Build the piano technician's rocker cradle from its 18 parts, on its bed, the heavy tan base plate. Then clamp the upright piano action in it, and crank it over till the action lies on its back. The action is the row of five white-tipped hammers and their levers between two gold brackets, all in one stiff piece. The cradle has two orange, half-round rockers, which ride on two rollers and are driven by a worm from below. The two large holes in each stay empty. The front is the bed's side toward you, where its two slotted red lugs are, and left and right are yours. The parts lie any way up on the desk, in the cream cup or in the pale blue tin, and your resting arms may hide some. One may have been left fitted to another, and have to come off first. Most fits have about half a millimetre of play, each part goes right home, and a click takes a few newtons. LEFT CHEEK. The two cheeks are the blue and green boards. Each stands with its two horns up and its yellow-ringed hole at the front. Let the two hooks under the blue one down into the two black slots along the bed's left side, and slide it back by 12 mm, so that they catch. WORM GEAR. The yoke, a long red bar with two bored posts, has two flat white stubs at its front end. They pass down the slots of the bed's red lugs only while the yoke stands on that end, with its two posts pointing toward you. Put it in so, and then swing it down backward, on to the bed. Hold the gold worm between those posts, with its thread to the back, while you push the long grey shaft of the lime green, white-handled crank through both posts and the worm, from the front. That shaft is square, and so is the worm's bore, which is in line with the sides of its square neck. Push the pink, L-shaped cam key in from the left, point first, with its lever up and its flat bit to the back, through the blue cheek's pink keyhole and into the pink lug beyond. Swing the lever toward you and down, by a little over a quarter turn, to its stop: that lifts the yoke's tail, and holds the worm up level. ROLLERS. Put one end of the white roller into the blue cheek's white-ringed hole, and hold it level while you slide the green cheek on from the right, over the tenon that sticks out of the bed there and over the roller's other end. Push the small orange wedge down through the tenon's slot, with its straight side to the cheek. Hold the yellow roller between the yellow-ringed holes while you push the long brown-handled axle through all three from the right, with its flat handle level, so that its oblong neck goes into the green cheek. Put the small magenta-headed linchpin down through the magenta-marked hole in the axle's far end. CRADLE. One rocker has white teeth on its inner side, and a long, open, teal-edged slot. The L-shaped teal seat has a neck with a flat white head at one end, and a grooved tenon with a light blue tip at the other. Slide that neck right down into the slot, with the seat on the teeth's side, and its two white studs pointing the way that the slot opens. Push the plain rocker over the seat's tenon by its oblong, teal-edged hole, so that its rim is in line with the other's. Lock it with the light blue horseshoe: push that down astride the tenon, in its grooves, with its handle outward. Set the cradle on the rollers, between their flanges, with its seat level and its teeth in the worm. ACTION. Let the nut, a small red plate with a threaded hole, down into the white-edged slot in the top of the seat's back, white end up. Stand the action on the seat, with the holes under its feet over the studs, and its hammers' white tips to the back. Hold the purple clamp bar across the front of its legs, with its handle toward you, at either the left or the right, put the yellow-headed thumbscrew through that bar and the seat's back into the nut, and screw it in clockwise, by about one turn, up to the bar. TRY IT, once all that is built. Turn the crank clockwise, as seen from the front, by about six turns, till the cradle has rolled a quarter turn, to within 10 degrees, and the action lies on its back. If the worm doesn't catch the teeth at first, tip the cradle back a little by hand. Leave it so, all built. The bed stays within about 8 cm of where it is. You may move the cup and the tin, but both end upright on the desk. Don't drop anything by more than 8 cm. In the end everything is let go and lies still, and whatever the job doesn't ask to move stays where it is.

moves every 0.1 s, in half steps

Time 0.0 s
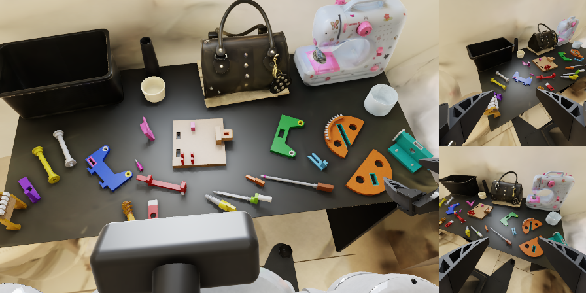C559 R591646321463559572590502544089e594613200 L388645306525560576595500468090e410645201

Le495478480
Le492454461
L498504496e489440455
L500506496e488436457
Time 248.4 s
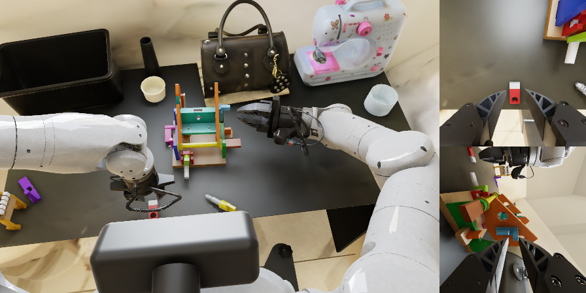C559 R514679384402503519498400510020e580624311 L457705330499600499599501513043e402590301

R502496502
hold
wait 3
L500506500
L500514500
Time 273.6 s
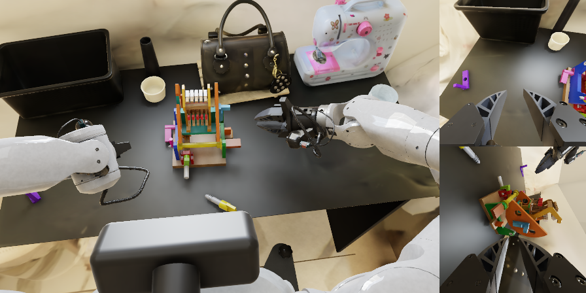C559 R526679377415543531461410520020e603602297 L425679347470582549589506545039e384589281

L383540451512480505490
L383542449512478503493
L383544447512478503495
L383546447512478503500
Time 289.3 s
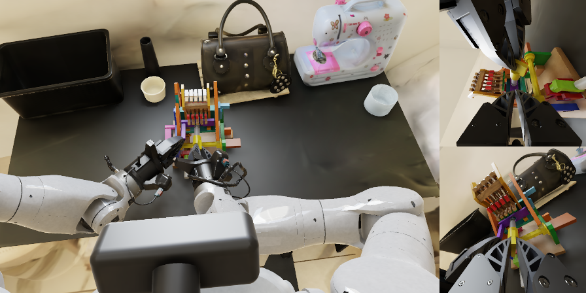C559 R487684358478534591583555500007e580646297 L478683365566507575500600490010e395612295

R509496523 L502502496
R509496521504504498494 L502504494
R511494519504504498494 L502504494
R511494517 L502506492
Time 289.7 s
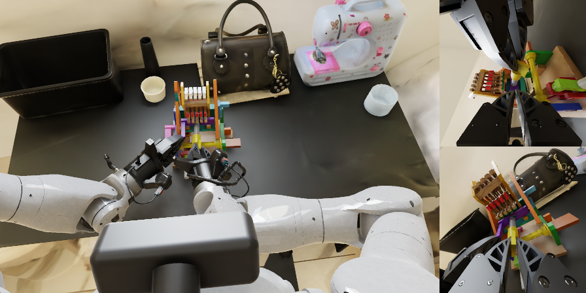C559 R486684359478533592584555500007e579646297 L478682366566507575500600491010e395612295

R511496517 L503506490
R511496517 L503506490
R511494517 L503506490
R511494517 L503506490
R511496517 L503506490
R511496517 L503506490
R511494515 L503506490
R513494515 L503506490
R513496517 L503506490
R511496517 L503506490
R515492517504506498494 L503506490
R517490517504506498494 L503506490
R515490517504506500494 L503506490
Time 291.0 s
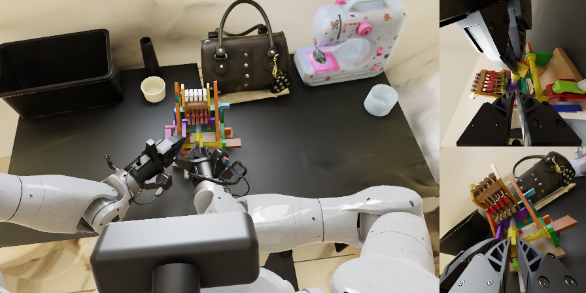C559 R488684360479533592584554500007e579646297 L479682365567507574500600491009e395612295

R509492513 L498508494
R506494506 L496508500
R504496506 L496506500
R502496506 L496506500
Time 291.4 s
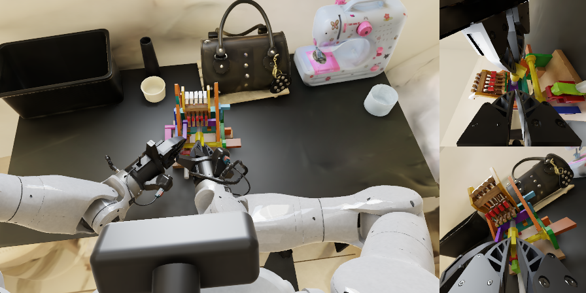C559 R488684361480532593584554499007e579646297 L479683365567507574500600491009e395612295

R502496506 L496506500
R502496504500500500494 L498504500
R500498504e503508490
R500496504e501510490
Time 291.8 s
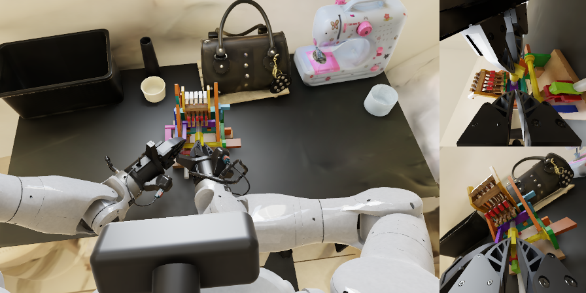C559 R488684361480532592584554499007e579647296 L479683364567507574500600490009e395613295

R500498502
hold
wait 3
R500500504
R500502506504498500494
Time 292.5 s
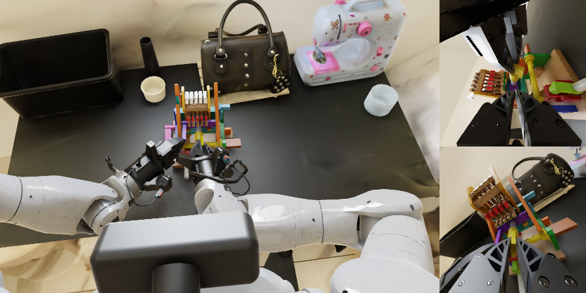C559 R488684361480532593584554499007e579648296 L479683365567507574500600490009e395613295

R500504506
R500506506504498500494
R500504508
R500504508
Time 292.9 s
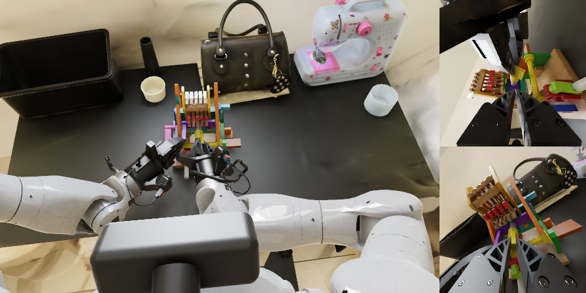C559 R488684363479530593584555501007e579648295 L479683365567507574500600490009e395613295

R500502508
R500502508
R499502510
R497502510
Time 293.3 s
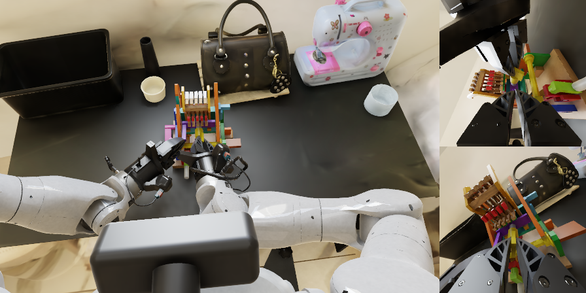C559 R488684365479529593584555502007e579647296 L479683364567508574500599490009e395613295

R497500510
R499500510
R499500510
R499500510
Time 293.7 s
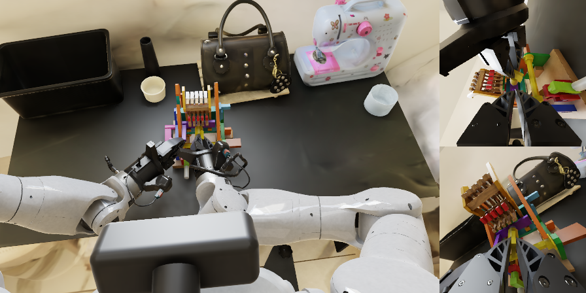C559 R488685367479530593584555502007e579647296 L479684364567508574500599490009e395613295

R500500508
R500500506
R500502504
R500502504
R500500504
R500500504
R502502504
R502502504
R500500504
R500500504
R502502504
R502502504
R500502504
R500502504
R502502504
R502500504
hold
L500500500500500500514
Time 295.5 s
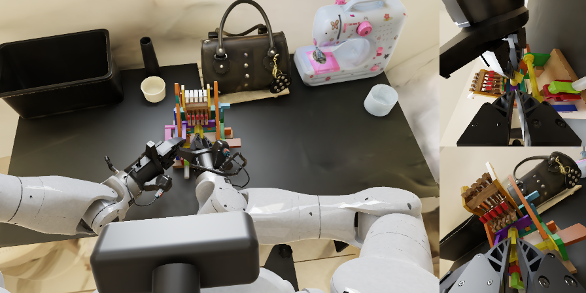C559 R488685367479530593584555502007e579647297 L479683365567507574500600490009e395613295

L500500500500500500509
L500498500500500500506
R500504500
R500504500
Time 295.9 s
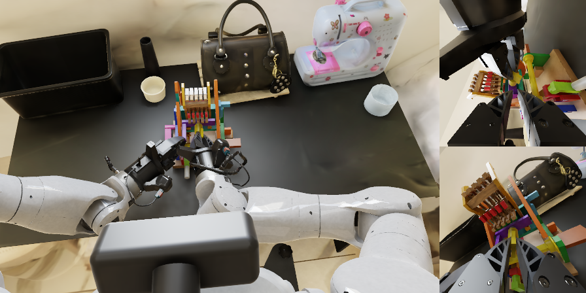C559 R488684368479529593583555502007e579647297 L479684364567508574500599490018e395613295

R500504500
R500504498 L494498496
R500504498 L490498491
R500504498 L477498481498500502500
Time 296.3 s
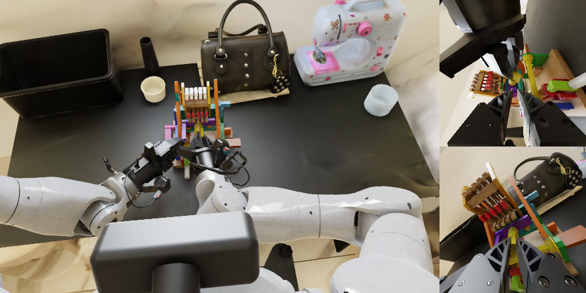C559 R488684368479529593583555502007e579647297 L478683363567508574500599489018e393611293

R500504498 L468496472496500504500
R500504498 L440494471485496515500
R500504498 L419490473475494525500
R500504498 L404476489466490532500
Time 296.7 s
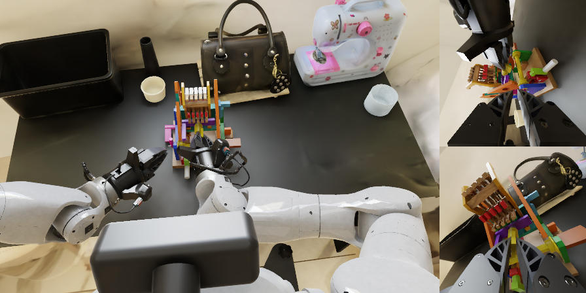C559 R488684368479529593584555502007e579647297 L465685356562530572486595473018e386600285

R500504498 L400472498462488538500
R500504498 L425464508474490529500
R500504498 L451466513487494517500
R500504498 L478482507494498508500e501470490
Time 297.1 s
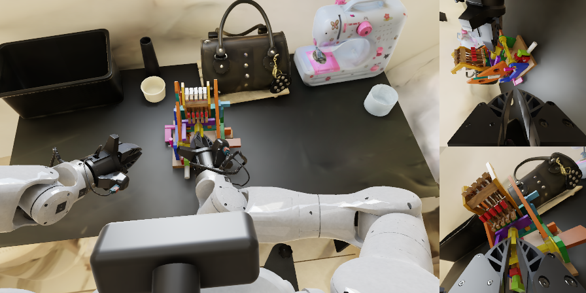C559 R488684368479529593584555502007e579647297 L452682355551554567471584455018e380587274

R500504498 L494488506e504484500
R500504498 L502496500
R500504498
hold
R500504498
R500504498
R500504498
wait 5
R500504498500498498494
R500504498500498496494
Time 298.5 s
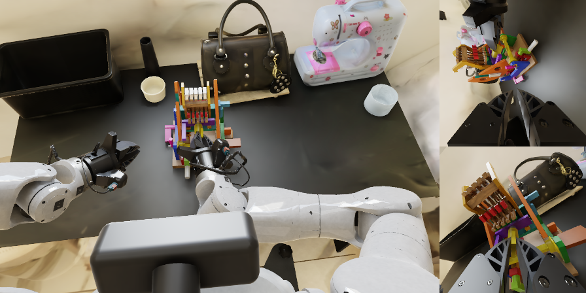C559 R488684368478529593584554502007e579647297 L451681356550554567471584454018e380585274

R502502496499500490494
R502502496499500486494
R500502496499498486494
R500502494499498484494
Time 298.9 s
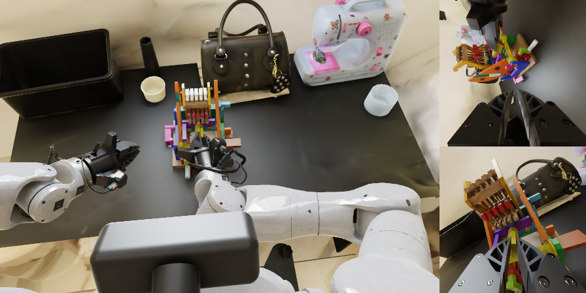C559 R488684368481531593589546503007e578646298 L451681356550554567471584454018e380585274

R498502494499500484494
R498502496499500486494
R496500496501498486494
R496500496501498488494
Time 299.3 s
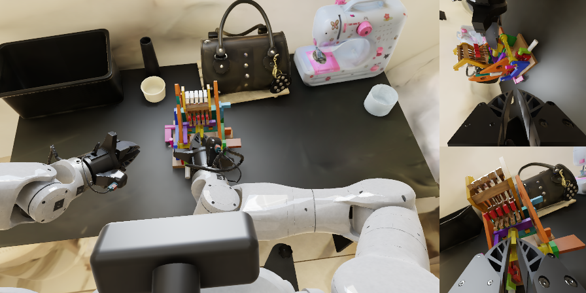C559 R489684367484533593593536503007e576646300 L451681356550554567471584454018e380585274

R496502496499498490494
R496500496501498490494e494510494
R496500496501498490494e494514492
R496502496498500492494
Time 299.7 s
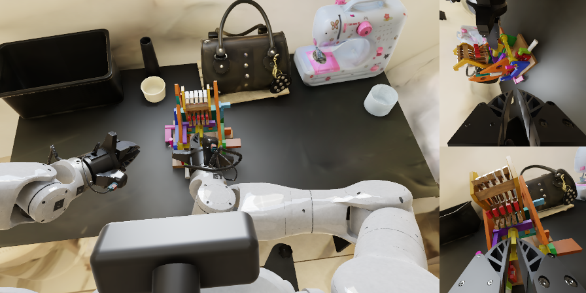C559 R489685367486534593596528504007e575646300 L451681356550554567471584454018e380585274

hold
R496500498500500498494
R498500496
R498502496
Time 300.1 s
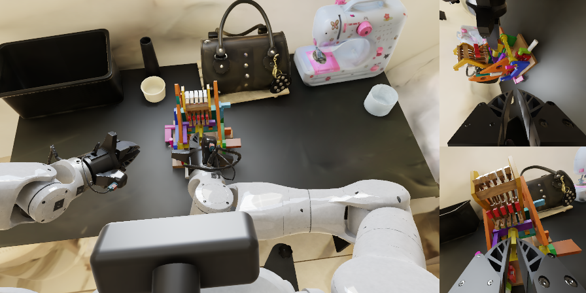C559 R488684368487535593596527503007e574647300 L451681356550554567471584454018e380585274

R498502496
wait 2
R498500498499500514494
R496500498498500528494
R498500500497502556494
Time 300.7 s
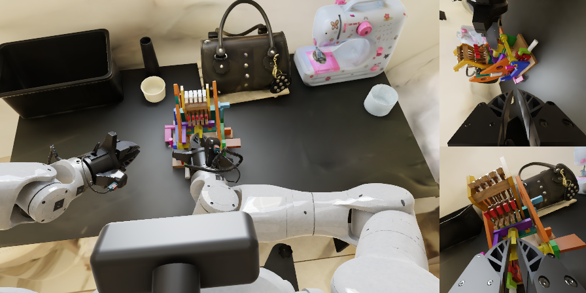C559 R488685367482533593590543503007e577648297 L451681356550554567471584454018e380585274

R498500500495502580494
R504500500497504588494
R504500502497506592494
R504500502495506594494e500562396
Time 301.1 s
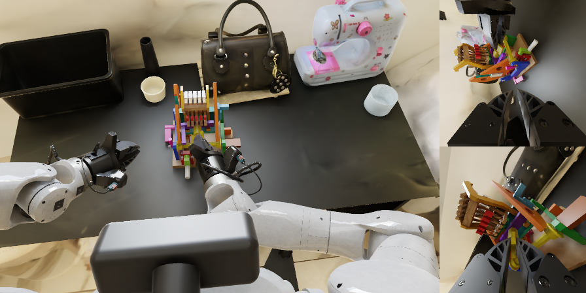C559 R487684367467519592548588499007e582653285 L451681356550554567471584454018e380585274

R504498502494508600494e477574376
R506498502494510610494e455574377
R508496502493510616494e436564392
R510498503494510614494e425552412
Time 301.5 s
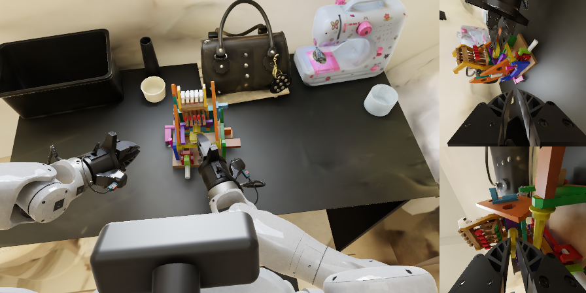C559 R486684367464497593478597494007e575665266 L451681356550554567471584454018e380585274

R512502503492510604494e421540437
R508502504494508568494
R504502504498506542494
R504500502499504520494
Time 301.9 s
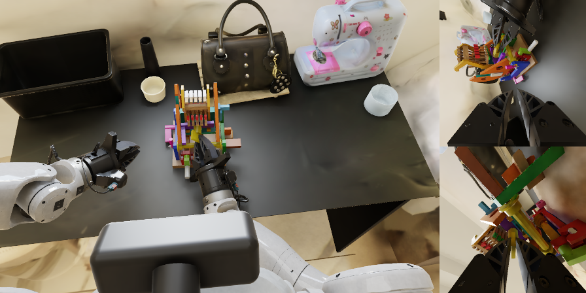C559 R487684367471485595437577493007e565670258 L451681356550554567471584454018e380585274

hold
hold
hold
hold
R502500502500500500515
